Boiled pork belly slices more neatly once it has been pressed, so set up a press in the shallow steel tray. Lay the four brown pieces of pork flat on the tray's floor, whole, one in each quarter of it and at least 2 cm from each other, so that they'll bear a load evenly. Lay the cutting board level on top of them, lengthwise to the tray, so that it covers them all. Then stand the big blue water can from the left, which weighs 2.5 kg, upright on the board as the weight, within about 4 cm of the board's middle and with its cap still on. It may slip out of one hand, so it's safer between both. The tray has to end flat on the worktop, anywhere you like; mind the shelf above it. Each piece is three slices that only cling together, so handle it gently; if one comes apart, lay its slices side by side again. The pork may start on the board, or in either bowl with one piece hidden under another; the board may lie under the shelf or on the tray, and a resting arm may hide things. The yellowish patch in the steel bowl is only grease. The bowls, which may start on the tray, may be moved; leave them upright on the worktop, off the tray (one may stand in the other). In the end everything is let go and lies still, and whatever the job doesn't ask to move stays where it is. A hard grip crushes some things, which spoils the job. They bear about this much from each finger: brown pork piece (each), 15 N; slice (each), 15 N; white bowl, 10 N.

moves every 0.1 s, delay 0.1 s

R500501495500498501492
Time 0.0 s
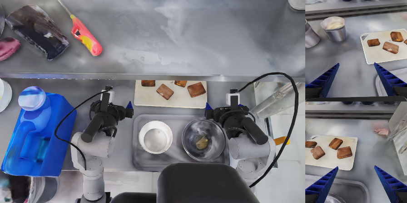C569 R572707333492559580600502509104e577702226 L464708337517558579598499479103e447703231

R500501490499495502492
R502502481498492504478e534494482
R502503475498489505482e543491474
R505505469498487505469
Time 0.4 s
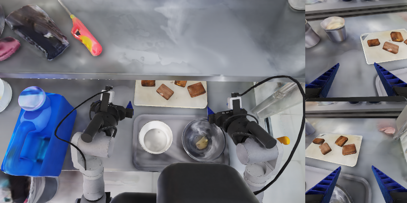C569 R570708327480559578598508520084e583701222 L464708337517558579598499479103e447703231

R504504467498486506477
R506504469498488506471
R505505472498489506481e522487475
R505505480498492504482e517489483
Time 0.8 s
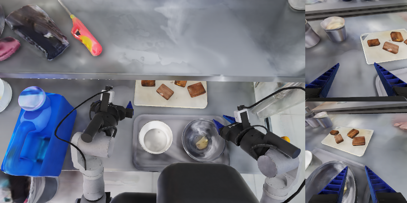C569 R569709312455557569589519542042e594696210 L464708337517558579598499479103e447703231

R505505486498495502491
R502502493499498501495
R503502497
hold
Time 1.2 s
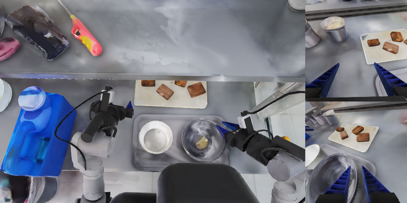C569 R569710309451557566587521545033e597694206 L464708337517558579598499479103e447703231

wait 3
R499506499
R498513499
R495521499
R494526499
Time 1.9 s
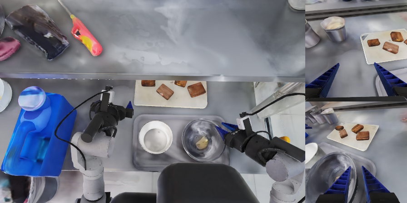C569 R569714309452557567587520545033e595695204 L464708337517558579598499479103e447703231

R494523498
R496518498
R498510499500500500467e504497495
R499504499499500500467e508495496
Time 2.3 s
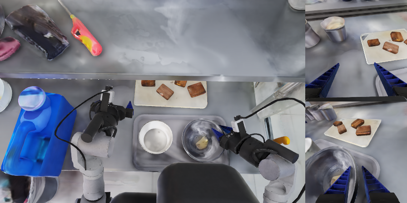C569 R568721308452557567587520545026e591696202 L464708337517558579598499479103e447703231

R499501499499500500482
R499500500500500500493
R498500500500500501493
R499500500500500501493
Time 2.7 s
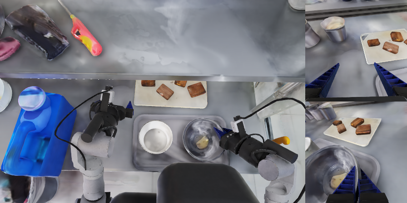C569 R568722308452558566587521545008e593694201 L464708337517558579598499479103e447703231

R499494500
R499488501e509496502
R500478501e513496506
R500472501
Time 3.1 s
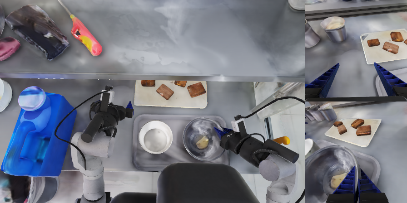C569 R567719308452558566587522545008e595694202 L464708337517558579598499479103e447703231

R501475502
R501481502
R500490501
R500496501
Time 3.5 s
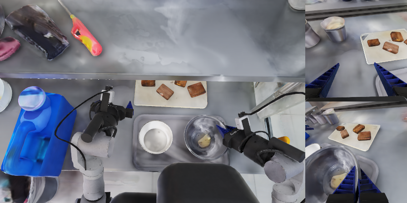C569 R567711308452558566587521545008e599693204 L464708337517558579598499479103e447703231

hold
hold
R506499506500504500493
R511499513500508500493
R519498523501513500493
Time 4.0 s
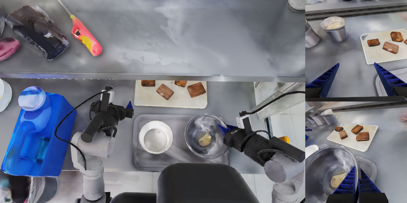C569 R569710310455558568589521541008e599693205 L464708337517558579598499479103e447703231

R525498530501518500493
R531499538501523500493
R534498544501526501493
R534498546501527501493
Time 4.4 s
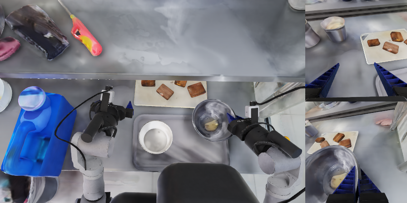C569 R583710323478558579597520512008e595696213 L464708337517558579598499479103e447703231

R533499546500528501493
R530499546500528501493e487501546
R528498547500528500493e489496549
R526499548500527499493
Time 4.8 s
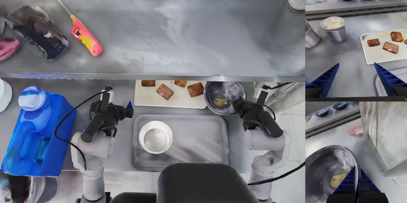C569 R602710344519558579591520464008e586698234 L464708337517558579598499479103e447703231

R523499548500528501493
R521505544500526501493
R519510542500524500493e493475549
R510523525499514500493e505484526
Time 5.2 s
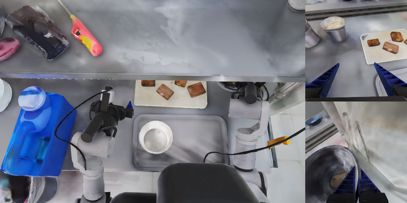C569 R612711360546557568572522434008e580694252 L464708337517558579598499479103e447703231

R504528510499503498493
R501527500
R500518499
R499508500500500500525e509499499
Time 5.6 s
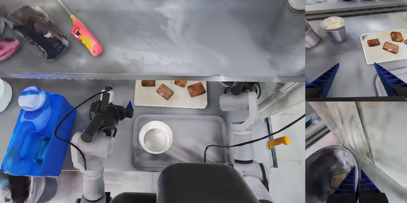C569 R614720364551557564566521428008e581691257 L464708337517558579598499479103e447703231

R500503500500500500525e509498500
R502501500500500499518
R500502499
R499502499
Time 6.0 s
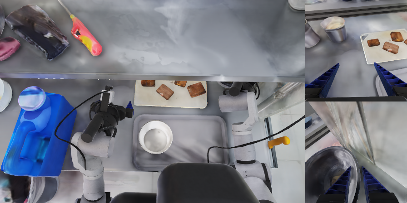C569 R614722364552557564566521428031e583691257 L464708337517558579598499479103e447703231

hold
hold
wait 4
R500491500499496500500
R500482500498492499500
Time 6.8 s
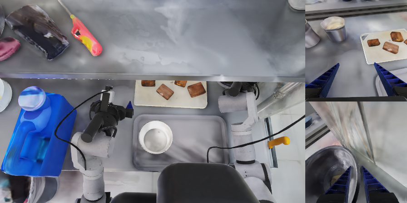C569 R613721364549558565568520430031e585690256 L464708337517558579598499479103e447703231

R500466500499486497500
R495459499498481497500
R479467495498477496500
R461480491498474495500
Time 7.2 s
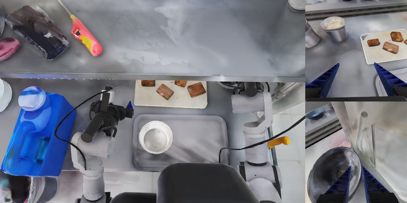C569 R608708364533559574586514451031e592689254 L464708337517558579598499479103e447703231

R448496487497474496500
R444501486497474496500
R440506484496474495500
R441505485496474495500
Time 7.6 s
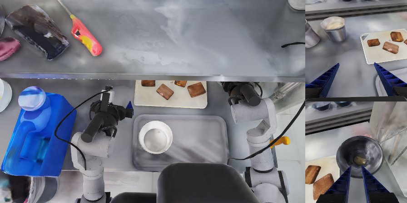C569 R584708358506562578599507487031e596689250 L464708337517558579598499479103e447703231

R445507486497475496521
R452509488498478496521
R462510491498483497532
R472509494498487498523
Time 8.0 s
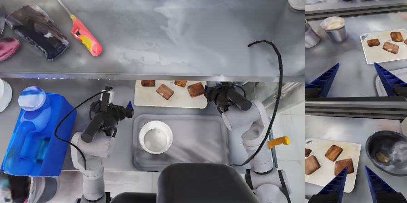C569 R563713354484566573598502519061e596689250 L464708337517558579598499479103e447703231

R480507496499490498529
R482507496499491498519
R487505497499493499517
R492503499500496499508
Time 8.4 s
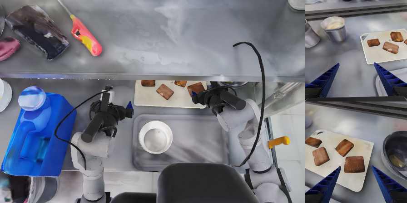C569 R556716352477568570595501531091e596689250 L464708337517558579598499479103e447703231

R497500500
hold
R500498501
R500498501
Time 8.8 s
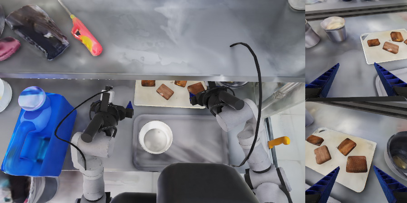C569 R554716352476568569594500533096e596689251 L464708337517558579598499479103e447703231

R500498501
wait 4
R499507503500501500500
R499515505500502500500
R496526507499502501495
R496533509499502501495
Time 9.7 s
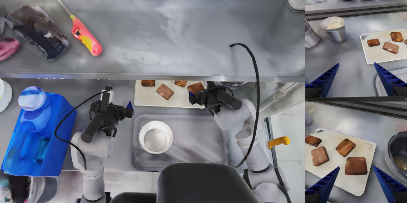C569 R554719354477567570595499532096e595689251 L464708337517558579598499479103e447703231

R497529506499501500491
R498522504498501500491
R499511502499501500491
R498504501500500500491
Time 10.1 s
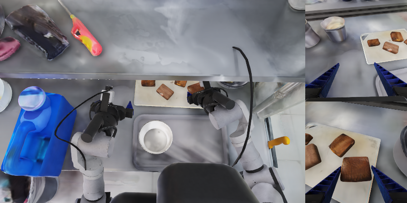C569 R554729357478568570595500530085e592691250 L464708337517558579598499479103e447703231

R498501500500500500491
R499502499499500500491
R499502499500500500491
R499502499500500500491
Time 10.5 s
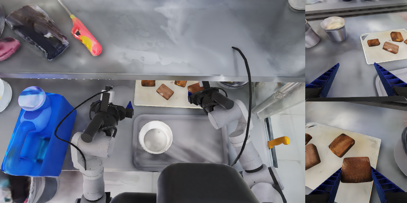C569 R553729357478568570595500530072e592691251 L464708337517558579598499479103e447703231

R499491499499500500491
R500479499499500500491
R501470502501500500491
R501469503502500500491
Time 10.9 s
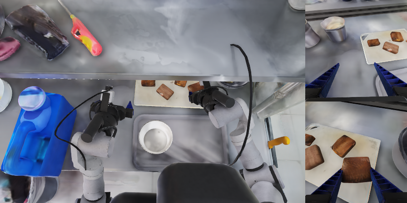C569 R553723356478569569595500530068e592690252 L464708337517558579598499479103e447703231

R500481502501500501495
R500493502501500501495
R501499501500500500495
R501499501500500500506
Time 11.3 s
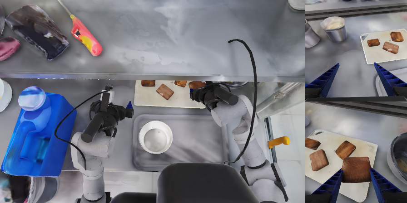C569 R553719357478568569595501530068e593689254 L464708337517558579598499479103e447703231

R501499501
R502499501
R501499501
hold
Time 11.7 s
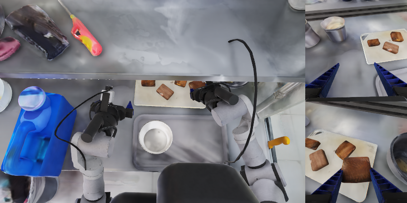C569 R553719357478568569595500530068e593688254 L464708337517558579598499479103e447703231

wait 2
R500500492501496500500
R500500483500493500500
R503502469500487500500
R502501458500481500500
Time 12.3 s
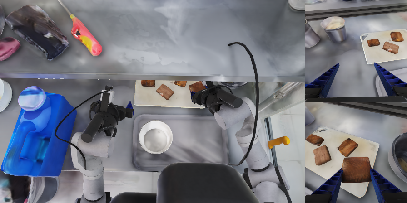C569 R552718350469568567591501542068e599688248 L464708337517558579598499479103e447703231

R505503448500479499500
R503502444500476500500
R504503441500475500500
R505502442500475500500
